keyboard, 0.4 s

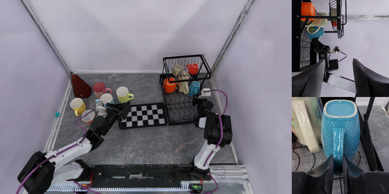R 341 892 573, -1 11 99, 100 2 1, 15. L -97 733 403, 49 1 87, 0 -100 1, 48. Camera 981, 0 85 53, 100 0 0

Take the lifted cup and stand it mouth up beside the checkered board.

R> r16 s42 k4 j2 x14
